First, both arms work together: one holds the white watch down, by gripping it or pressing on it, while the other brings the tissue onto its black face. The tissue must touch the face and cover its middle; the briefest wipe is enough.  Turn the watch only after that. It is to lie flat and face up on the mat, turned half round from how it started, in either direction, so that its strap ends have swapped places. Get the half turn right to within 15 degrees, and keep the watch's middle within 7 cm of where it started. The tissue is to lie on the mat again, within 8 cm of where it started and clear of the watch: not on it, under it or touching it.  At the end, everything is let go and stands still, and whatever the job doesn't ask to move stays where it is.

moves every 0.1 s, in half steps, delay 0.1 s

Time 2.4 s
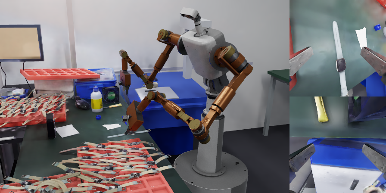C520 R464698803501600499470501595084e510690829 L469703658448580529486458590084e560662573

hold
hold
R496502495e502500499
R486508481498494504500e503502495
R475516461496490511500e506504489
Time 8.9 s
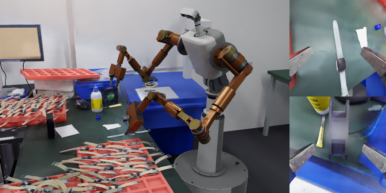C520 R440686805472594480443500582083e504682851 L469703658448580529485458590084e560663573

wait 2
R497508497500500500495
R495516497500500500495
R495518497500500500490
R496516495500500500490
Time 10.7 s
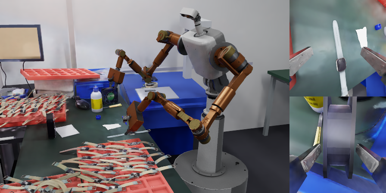C520 R437694804471594480443500582061e508683853 L469703658448580529485458590084e560663573

R500506500
R499506498
R499504498
R497504500e500496513
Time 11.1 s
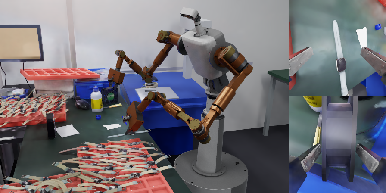C520 R437695803471594480443500582061e508684853 L469703658448580529485458590084e560663573

R497506500e500496513
R498504501
R500504500
R499504498
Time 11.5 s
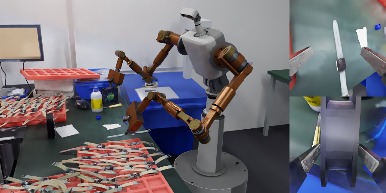C520 R437696803471594480442499582061e508683854 L469703658448580529485458590084e560663573

R499506498
R499504498
R500502500500500500495
R500500500500500500495
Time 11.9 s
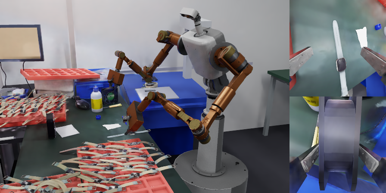C520 R436697803471594480443500582059e509683855 L469703658448580529485458590084e560663573

R500500500500500500490
R500500500500500500490
R500500500500500500490
R500500500500500500490
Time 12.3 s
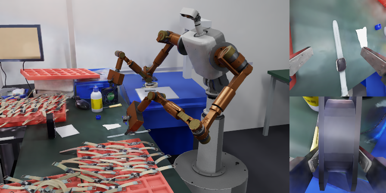C520 R436697803471594480442500582046e509683855 L469703658448580529485458590084e560663573

R500500500500500500490
R498500501500500500490
R498500501500500500495
R500500500500500500495
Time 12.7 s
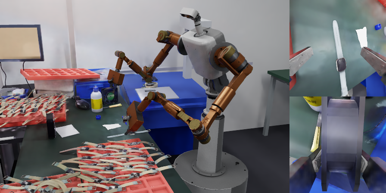C520 R437697803471594480442500582041e509683855 L469703658448580529485458590084e560663573

R500500500500500500495
R500500500500500500505
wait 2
R503496503500506500500
R504494505500512500500
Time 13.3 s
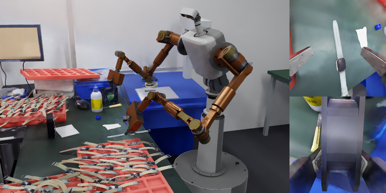C520 R436697803471594480443500582041e509683854 L469703658448580529485458590084e560663573

R505496506500514500500
R507496505500512500500
R505498503500510500500
R504498505498510501500
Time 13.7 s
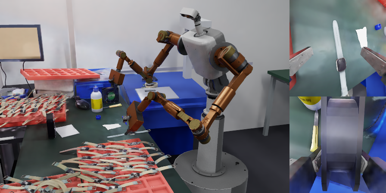C520 R438697805470594484450499587041e510684854 L469703658448580529485458590084e560663573

R503498503498510501500
R504500502500508500500
R504500502499508498500
R504500502499508498500
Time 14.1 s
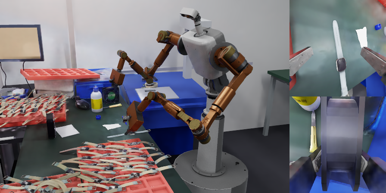C520 R439697806469594486457499590041e511685853 L469703658448580529485458590084e560663573

R504500502500508500500e501498510
R504500502500508500500e502496511
R503500503500506500500
R503500503498506501500
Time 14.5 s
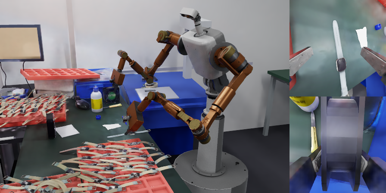C520 R440697806469594487461500592041e511685853 L469703658448580529485458590084e560663573

hold
R501502502500504500500
R503504500
R503504500
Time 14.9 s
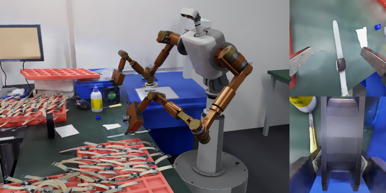C520 R440697807468594488464500593041e512685854 L469703658448580529485458590084e560663573

R503502500500502500500
R500500500
Re498496510
Re498496510
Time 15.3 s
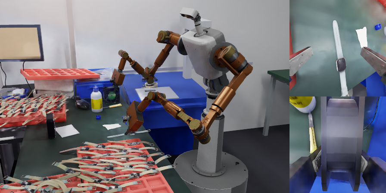C520 R440697807467594489465499594041e512685854 L469703658448580529485458590084e560663573

hold
hold
hold
R500500500500500500540
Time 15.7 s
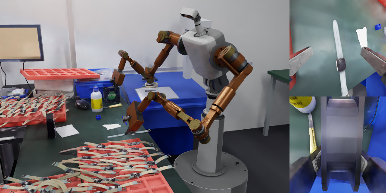C520 R440697807467594489465499594041e512685854 L469703658448580529485458590084e560663573

R500500500500500500540
R502500499500500500525
hold
hold
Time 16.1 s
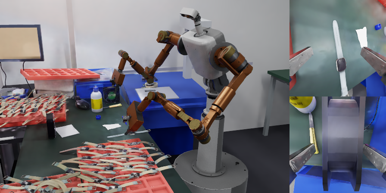C520 R440697806467594488465500594082e512685854 L469703658448580529485458590084e560663573

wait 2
R500488500500500497500
R500478500502498496500
R499470498502496496500
R499470498
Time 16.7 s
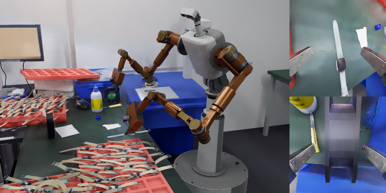C520 R440694807469594489465500594083e509684854 L469703658448580529485458590084e560663573

R500472494500496497500
R502474490502496496500
R502474487502496496500
R504474489502496496500
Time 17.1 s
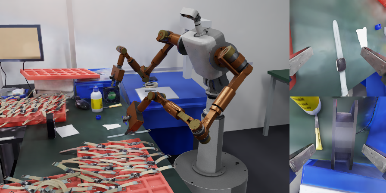C520 R440689805472595489462500593083e502681851 L469703658448580529485458590084e560663573

R504472489502496496500
R502480490e472486498
R505492485500498497500e480490496
R509498479502498496500
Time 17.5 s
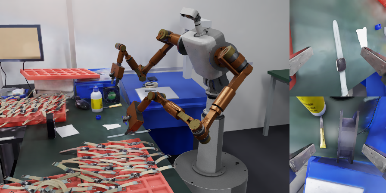C520 R441684803475596489460500592083e496679849 L469703658448580529485458590084e560663573

R509496474502496496500
R511496472502496496500
R511498472502496496500
R509498477
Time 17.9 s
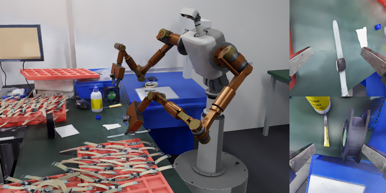C520 R444684798478597490458500591083e493679845 L469703658448580529485458590084e560663573

R507500478
R509502477
R510502475
R509502477
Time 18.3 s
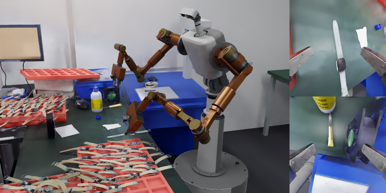C520 R445684793479597490457500590083e492679841 L469703658448580529485458590084e560663573

R507502481
R507502484e493498495
R505502485e493496498
R504502486
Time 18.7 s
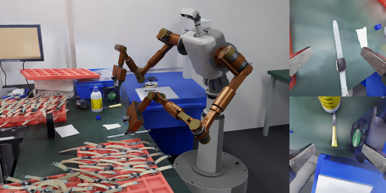C520 R447685789480597490457500590083e492680839 L469703658448580529485458590084e560663573

R504500489
R505502488
R504502489
R505500490
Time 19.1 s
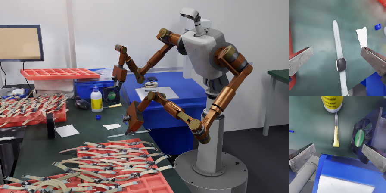C520 R448685787480597490457500590083e492680838 L469703658448580529485458590084e560663573

R503500492
R503502492
R502502493
R502500493
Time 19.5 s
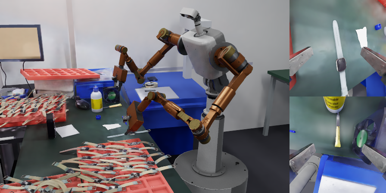C520 R449685785479597490457500590083e492680836 L469703658448580529485458590084e560663573

R503500495
R503500495
R502500496e493496504
R502500496e493494504
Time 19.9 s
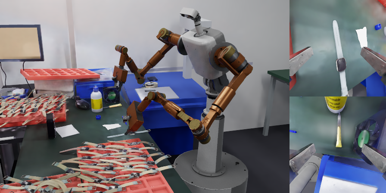C520 R449685784480597490457500590083e492680835 L469703658448580529485458590084e560663573

R502500496
R500500494
R500502494
R502502496
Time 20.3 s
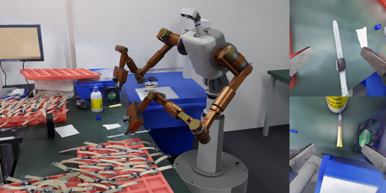C520 R450685783480597490457500590083e491680836 L469703658448580529485458590084e560663573

R502500496
R502500496
R502500496
R502500496
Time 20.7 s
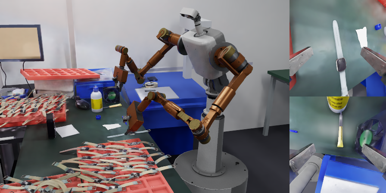C520 R450685782479597490457500590083e491680835 L469703658448580529485458590084e560663573

hold
hold
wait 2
R499502493e499500496
R492512472497494503500e506506489
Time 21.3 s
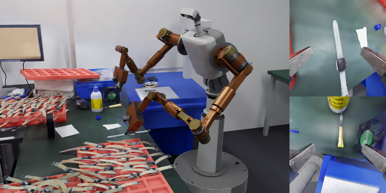C520 R450686782479597490457500590083e491680834 L469703658448580529485458590084e560663573

R486524444491488505500e516512481
R482534418488484508500e523518472
R482542397486480512500e531522463
R485546378483478514500e539526459
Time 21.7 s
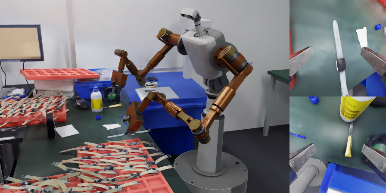C520 R446690768475595481449504586083e495683830 L469703658448580529485458590084e560663573

R490548366482476516500e543526455
R496548358483476517500e546524452
R505544356483476520500e549524453
R514540356481474521500e553522454
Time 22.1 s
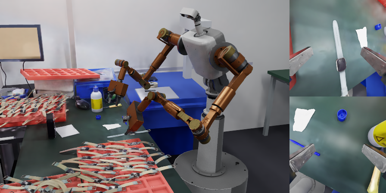C520 R444700740468588465434506575083e503688820 L469703658448580529485458590084e560663573

R523534364483476520500e553518457
R528526376486478520500e547514460
R530518390486480520500e542512463
R528512407487484516500e536508472
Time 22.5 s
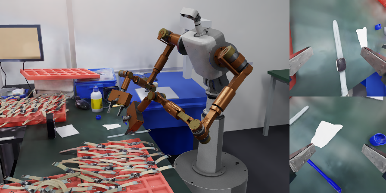C520 R448706712462577449422503562083e513691812 L469703658448580529485458590084e560663573

R525508431492488512500e526506478
R514504461495494507500e515502487
R507502486e506502495
hold
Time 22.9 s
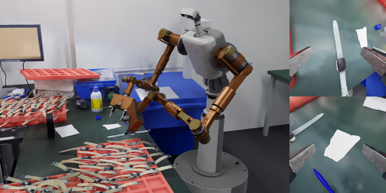C520 R452708700461572442417500556083e518693808 L469703658448580529485458590084e560663573

hold
hold
hold
R499502493500502500495 L494502505495498491462
R497504487500506500495 L488504510490498479462
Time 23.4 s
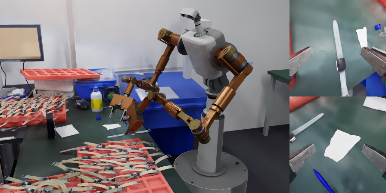C520 R452708700461572442417500556081e518693807 L469704658449581528485459590074e558662574

R497508484500508500490 L483504517489498475481
R499508480500510500490 L482506518485496473495
R499508480500510500490 L482508518484496472500
R499508480500508500490 L481508521487498472500
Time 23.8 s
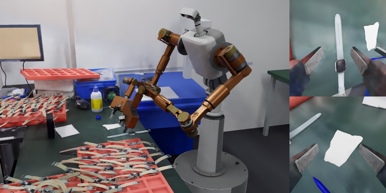C520 R451710697457572445421500562068e521693804 L466706661465592519475472593046e545656583

R497510484500508500490 L485512516487498472500
R498510483500508500490 L489514515486498475500
R498506489500506500490 L492508509491498484500
R499504490500506500490 L495510507493498485500
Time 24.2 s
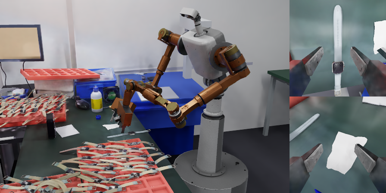C520 R451712694454572448425500566053e523692799 L463709664483598509470486594046e534649596

R499508490500506500490 L497514505490498482500
R499508490500506500490 L497514505490498482500
R498508491500504500492 L498512507494500487500
R499508493 L498512504495500491500
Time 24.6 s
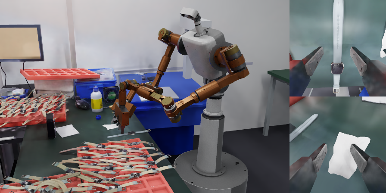C520 R450713692452572450428500569039e524692797 L463712664495600503467496594046e529646605

R500508494 L498512501498500494500
R500508494500502500500 L500512503498500494500
R499504496e490498503 L498508501
R500504497e485500507 L500506503
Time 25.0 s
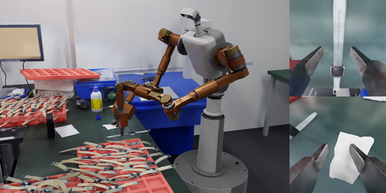C520 R451715690451572450429500570037e524692796 L463715664500600500466500594046e527645609

R499504498 L501506502
R497506500 L500508500
R499506498 L500508500
R500506500 L500506500
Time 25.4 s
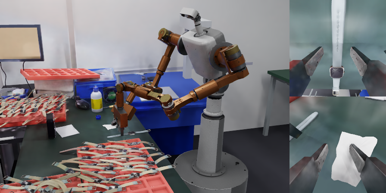C520 R450716690451572450428500570036e523692796 L463716665500600500467500594046e527645610

R500504500 L500506500
R500504500 L500506500
R499504498 L500506500
hold
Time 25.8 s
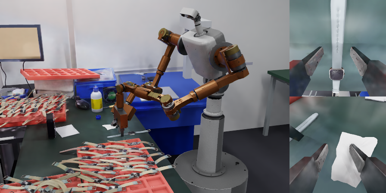C520 R450716689451571450428500570036e523692796 L463717665500600500467500594046e528645610

R500504500 L500504500
R500504500 L500504500
R502504499 L500504500
R501504502 L500504500
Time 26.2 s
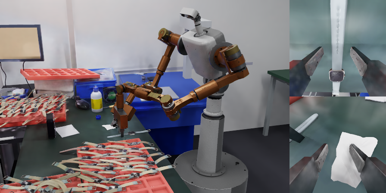C520 R450716689451571450428500570036e523692796 L463718665500600500467500594046e528646610

R501504502e492500507 L501506502
R500506500e490500506 L501506502
R500506500 L500504500
R501506502 L500504500
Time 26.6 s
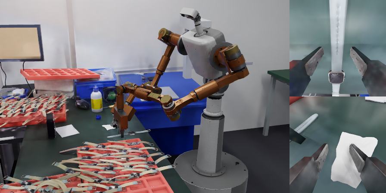C520 R450716688450570449428499570036e522692797 L463719665500600500467500594046e528646611

R501506502
R501504502
hold
R501504502
R501504502
R501504502
R501504502
hold
R501504502
R501504502
R501504502
hold
R501504502
R501504502500502500495 L500502500500500500495
R501504502500502500495 L500502500500500500495
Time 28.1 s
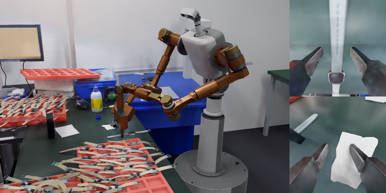C520 R449716688450570449428499570035e522692797 L463719665500600500466500594044e528646611

R501504502502500499494 L498502501500500500494
R501504502502500499494 L503506500500500500494
R501502502499500498494 L502500499500500500494
R501504502499500498494 L500500500500500500494
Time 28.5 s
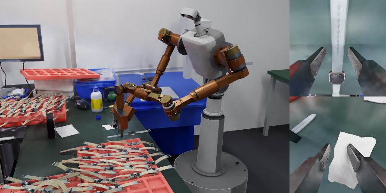C520 R449716689449570450429498570027e522692797 L463719664500600500466500594036e528646611

R504504502502500499494 L498500501500500500494
R503504500502500499494 L500500500500500500494
R503504500500500497494 L501500502500500500494
R503504500500500497494 L501500502500500500494
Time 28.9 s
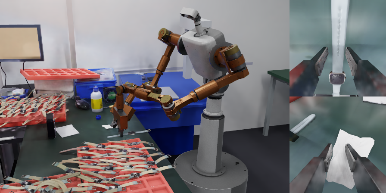C520 R448716689449570450429498570020e521692797 L462719664500600500466500594028e528646611

R504504502500500500494 L500500500500500500494
R504504502500502500494 L500500500500500500494
R504506502500502497494 L500500500500500500494
R504504502500500497494 L501500502500500500494
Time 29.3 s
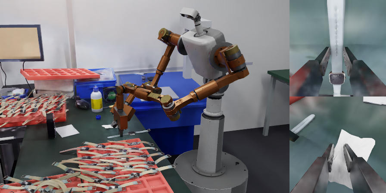C520 R448716689449569449429498570015e522692798 L462719664500600500466500594021e528646611

R503504503502500499495 L500500500500500500495
R501506502502500499495 L498500501500500500495
R503506500502500499495 L500500500500500500507
R503504503502500499495
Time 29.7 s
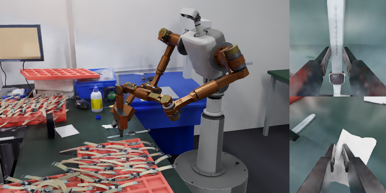C520 R449716688449570449429499570010e522692797 L462719664500600499466501594020e528646611

R503504503500500497495
R501504502500502497507
R503504500
R504506502
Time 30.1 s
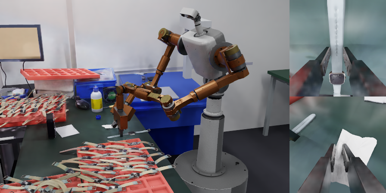C520 R449716688450570449429499570010e522692797 L462719664500600499467500594020e528646611

R503504503
R500504503
R501504502
R503504503
R503504503
R501504502
R501504502
R503504503
R503504503
R503504503
R503504503
R501504502
R501504502
R507494502
R511482504
R511476504
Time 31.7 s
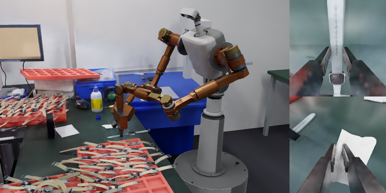C520 R450716689450571450429499570010e522692797 L462719664500600499467500594020e528646611

R507484502
R508486501
R515482503
R518478503
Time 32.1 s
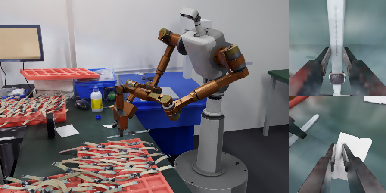C520 R452713690451572451429500570010e522692797 L462719664500600499467500594020e528646611

R511486501
R503494500
hold
hold
